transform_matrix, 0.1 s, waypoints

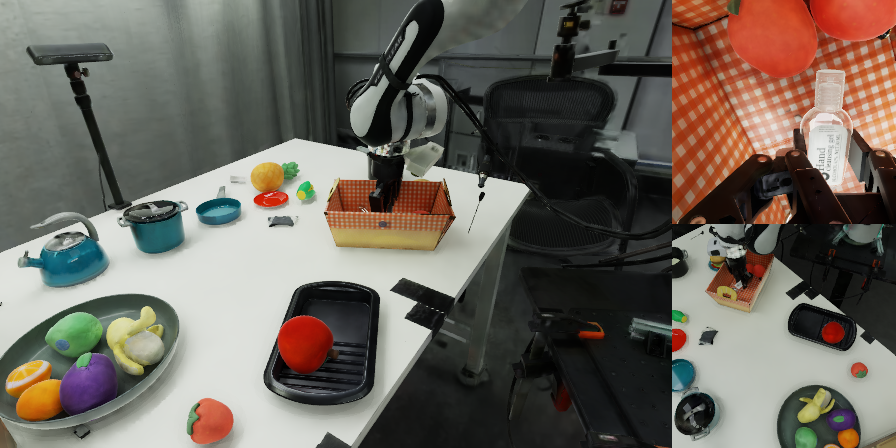R 467 -410 34, 2 -1 -100, 37 93 0, 35. Camera 461 407 472, 13 -87 -48, -99 -13 -3
matrix: -0.930 0.366 0.023 0.467 0.366 0.931 -0.007 -0.410 -0.024 0.002 -1.000 0.034; gripper: 0.035

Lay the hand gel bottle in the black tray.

matrix: -0.970 0.244 -0.004 0.476 0.244 0.970 0.000 -0.422 0.004 -0.001 -1.000 0.112; gripper: 0.000
